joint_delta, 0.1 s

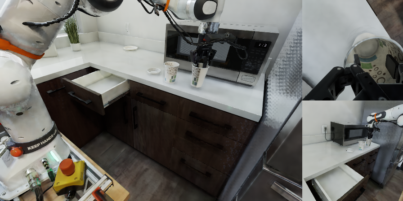R joints -12 42 -12 -64 8 106 -80, 704 -253 126, -2 -1 -100, -84 55 2, 46. Camera -44 -509 405, 66 51 -55, 62 -78 2

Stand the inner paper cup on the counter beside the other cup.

R501499501474507538517502
